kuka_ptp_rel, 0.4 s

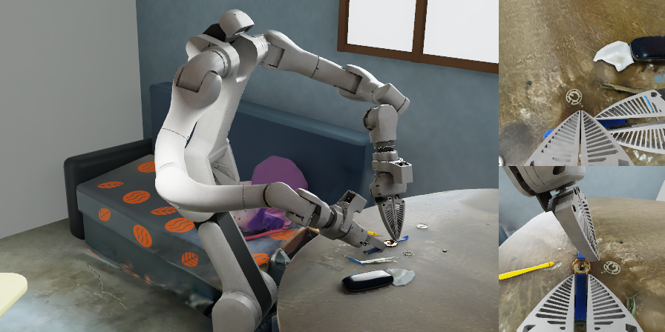R joints -82 -36 -4 -114 11 -30 46, 487 -86 13, 46 70 -54, 83 -55 -1, 19. L joints 3 21 75 -85 -110 68 45, 527 -63 39, 24 -24 -94, -71 -71 1, 0. Camera 785 -1754 819, -36 87 -33, 92 39 0

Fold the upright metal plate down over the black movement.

R: PTP_REL {A1 -0.04, A2 0.10, A3 0.00, A4 -0.16, A5 -0.02, A6 -0.01, A7 -0.32}
R: GRIP(11.8)
